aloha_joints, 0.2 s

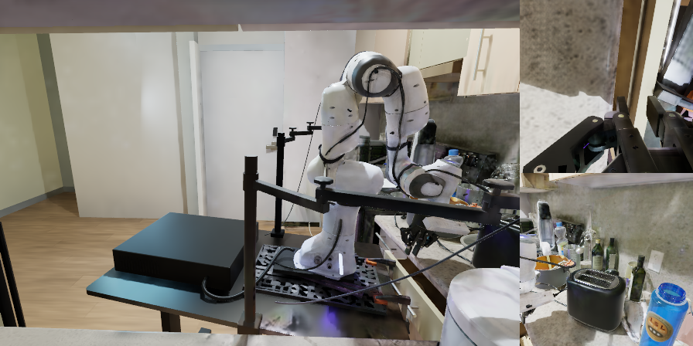R joints 63 -16 -58 -170 -15 150 -85, 265 82 178, -18 8 -98, -95 -27 16, 24. Camera -57 -921 687, -23 94 -23, 97 24 0
[1.100, -0.285, -1.015, -2.965, -0.266, 2.616, -1.488, 0.27]

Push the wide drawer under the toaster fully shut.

[1.115, -0.291, -1.032, -2.977, -0.237, 2.624, -1.523, 0.28]
